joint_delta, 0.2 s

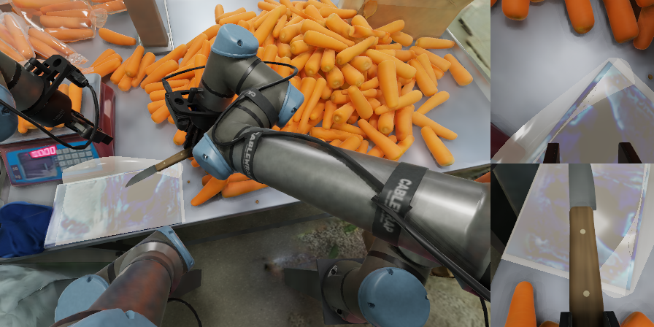R joints -38 -99 -110 -48 116 -62, 356 131 189, -23 45 -86, 89 45 -1, 23. L joints -54 -70 -120 -83 79 74, 374 342 240, 8 -21 -97, -62 -78 12, 43. Camera 72 -5 747, 40 -2 -92, -2 -100 1

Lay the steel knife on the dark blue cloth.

R500500500500500500477 L526592435454429640499
